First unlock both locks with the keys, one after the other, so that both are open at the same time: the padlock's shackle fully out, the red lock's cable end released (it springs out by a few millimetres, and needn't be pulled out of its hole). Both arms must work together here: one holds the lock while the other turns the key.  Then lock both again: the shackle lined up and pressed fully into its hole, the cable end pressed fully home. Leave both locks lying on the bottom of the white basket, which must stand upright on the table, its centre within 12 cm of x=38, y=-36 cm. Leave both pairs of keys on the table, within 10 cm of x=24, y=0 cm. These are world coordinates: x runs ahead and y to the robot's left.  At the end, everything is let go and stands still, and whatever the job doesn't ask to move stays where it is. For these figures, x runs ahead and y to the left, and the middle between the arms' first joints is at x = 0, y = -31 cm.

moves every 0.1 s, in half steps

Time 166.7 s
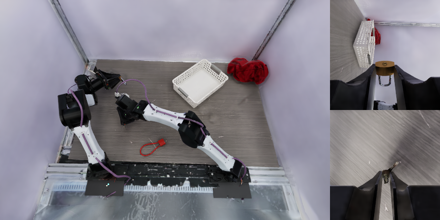C562 R444727353441576527575539553014 L437695410572502569498400504030

R502516503505498496490
R504520502505498496490
R504518502
R506518501
R504514502
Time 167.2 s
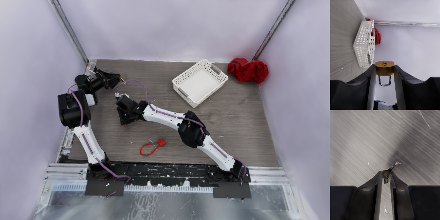C562 R443728353441576527575539553014 L437695410572502569498400504030

R506512501
R506512501
R506512501
R506510501
R503506500
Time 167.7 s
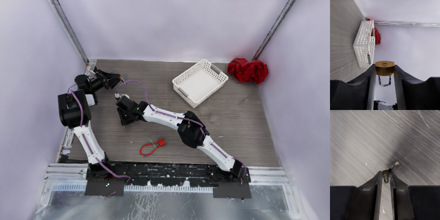C562 R444729353442576528575538554014 L437695410572502569498400504030

R501504502
hold
hold
R500500500500500500521
R500500500500500500521
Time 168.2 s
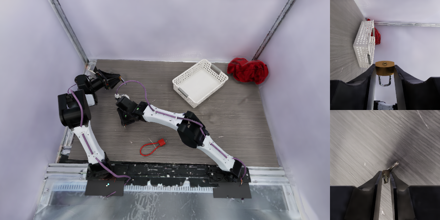C562 R444730353442577528575537554024 L437695410572502569498400504030

R500498500500500500519
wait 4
R500492500
R500484500
R509466499499498498500
R515448497500496497500
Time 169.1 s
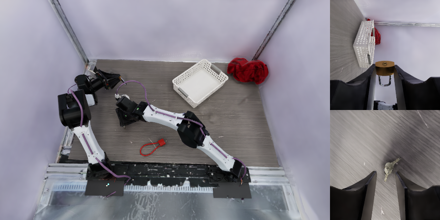C562 R445730353443577528576536555034 L437695410572502569498400504030

R542438494501486492500
R564426493503476488500
R558424495504478492500
R571420493503472490500
R584428493502470489500
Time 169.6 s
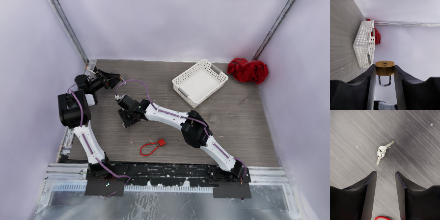C562 R453727351448582523572528564034 L437695410572501569499400504030

R589442492501470487500
R599452490498466484500
R599452487499464486500
R593454485499466486500
R597456484499464486500
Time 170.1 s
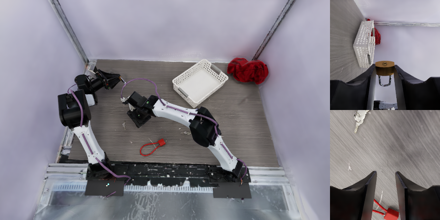C562 R469725349455588515561518577034 L437695410572501569499400504030

R597456484499462486500
R593462482499464486500
R599464483498464484500
R600464481498464484500
R595466481498466484500
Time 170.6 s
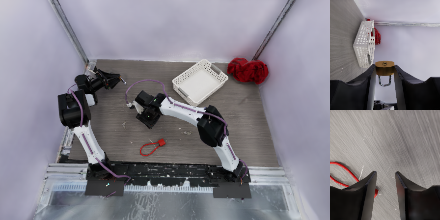C562 R484724347464593509548511587034 L437695410572501569499400504030

R599466480498466484500
R602466480498464484500
R597470481498466484500
R601470483500466483500
R604472484500466483500
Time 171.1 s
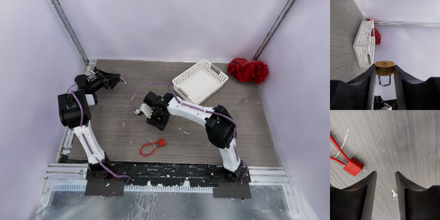C562 R499724345473596502529506595034 L437695410572501569499400504030

R601474483500468483500
R605476485500468480500
R605480488502468479500
R601484486502468479500
R594486486500472480500
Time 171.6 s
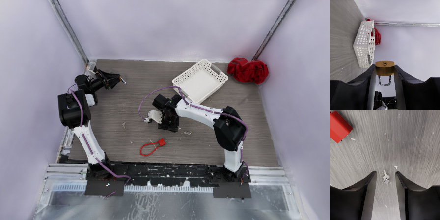C562 R515724342485599499510502600034 L437695410572501569499400504030

R581486488500476483500
R572486490499480486500
R563488491499484488500
R556486492499488491500
R547484493500492493500
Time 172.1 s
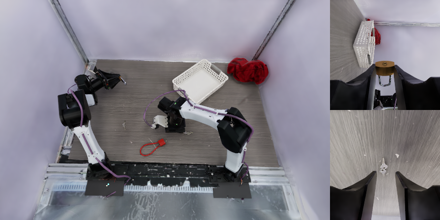C562 R526726341493600499495501600034 L437695410572501569499400504030

R537482493499496496500
R534482492498496497500
R536482491498496497500
R539484492498496494500
R539486492498496494500
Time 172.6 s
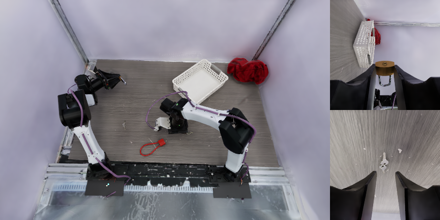C562 R529726341496600499490501600034 L437695410572501569499400504030

R531484492
R527482493
R522480494
R521478495
R521480495
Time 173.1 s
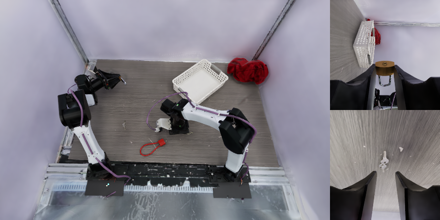C562 R530727341498600499488501599034 L437695410572501569499400504030

R521480495
R518482494
R513490491
R510498490
R507504493
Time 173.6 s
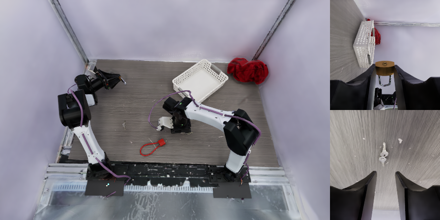C562 R532724341497600500490500599034 L437695410572501569499400504030

R504504495
hold
hold
R497502500
R497502500
R497502500
R497502500
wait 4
R494518502
R490534503501502502500
R488546501
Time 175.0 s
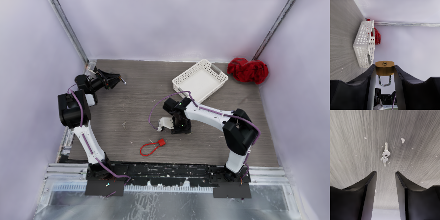C562 R533725340498600498490501599034 L437695410572501569499400504030

R488552501
R487536502
R486530505
R488526504
R490524503
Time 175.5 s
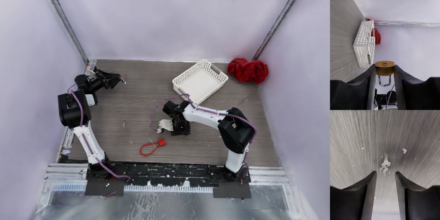C562 R533731340498600498490501600034 L437695410572501569499400504030

R491526501
R491526501
R492524499
R493522498
R493522500
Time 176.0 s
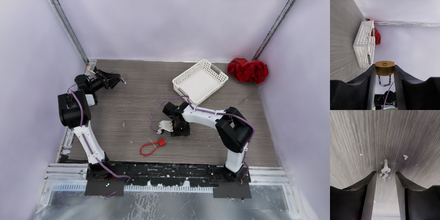C562 R533734340498600499490501600034 L437695410572501569499400504030

R492520499
R493520498
R493516498
R494512499
R494512499
R493512498
R493512498
R493512498
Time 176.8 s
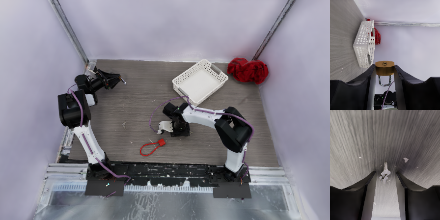C562 R533735341498600499491501600034 L437695410572501569499400504030

R494512499
R494512499
R494512499
R494512499
R494512499
R496512498
R494510499
R494504499
R493498498
R492498499
R490498500
R490500500
R488500501
R488500501
R490502500
R490502500
R488502501
R490502500498500501494
R490502500498500501494
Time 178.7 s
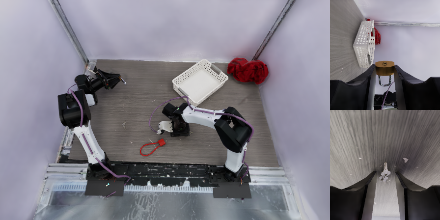C562 R532735341499600500491500600031 L437695410572501569499400504030

R490502500497500502489
R493502500497500502489
R493502500497500502489
R496502498497500502489
R498502497497500502490
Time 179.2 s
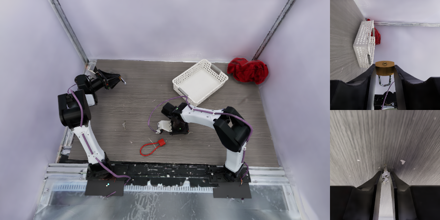C562 R531735341498600500491500600016 L437695410572501569499400504030

R498502494497500502492
R499502496496500501492
R499502496496500501495
R501502494496500501495
R501502494497500502504
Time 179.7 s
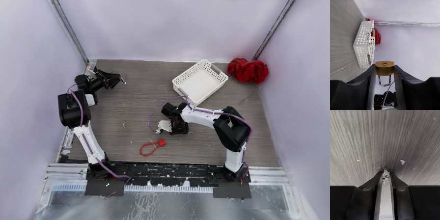C562 R531735341498600500491500600014 L437695410572501569499400504030

R501502494
R499502496
R499502496
R501502494
R501502494
R501502494
R501502494
R501502494
R501502494
R501502494
R501502494
R501502494
R501494494
R500486493
R494466495497502502500
R486446495496504505500
R460426497495516511500
R440412499496526515500
R420408496495536521500
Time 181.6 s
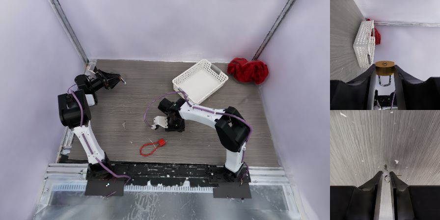C562 R522728342490599499497501600014 L437695410572501569499400504030

R413414492494544522500
R416430487490546520500
R420442489489546518500
R436454490491540514500
R434462494492538516500
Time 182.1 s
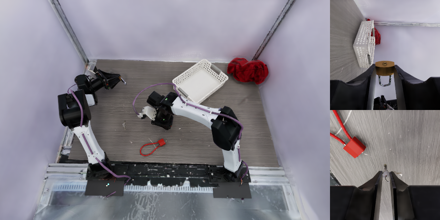C562 R504719341476597498520507598014 L437695410572501569499400504030

R428468496495538516500
R426470500496536518500
R416472504498538521500
R409470507499538523500
R409468511500538524500
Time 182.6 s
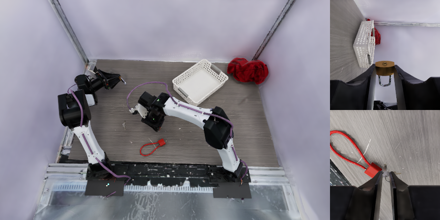C562 R490720339468595498538515591014 L437695410572501569499400504030

R403466513502538526500
R403468513502540526500
R406466517502538526500
R401466517503538528500
R401464520503540528500
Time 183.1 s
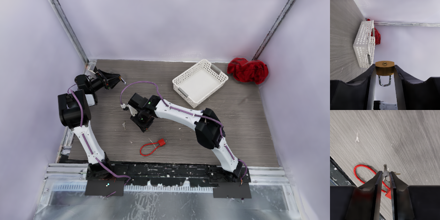C562 R473720339458591503553522582014 L437695410572501569499400504030

R404462521504538526500
R400464523506540528500
R400466526506542528500
R408468527507542527500
R406476531507542527500
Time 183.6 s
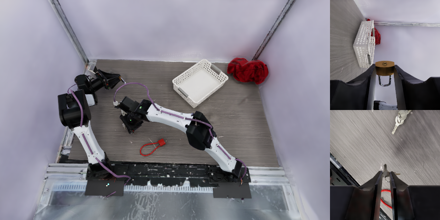C562 R457722337449586507563532571014 L437695410572501569499400504030

R412480532507542527500
R414480535509540526500
R430482536510536525500
R443480537512530521500
R455476537514526519500
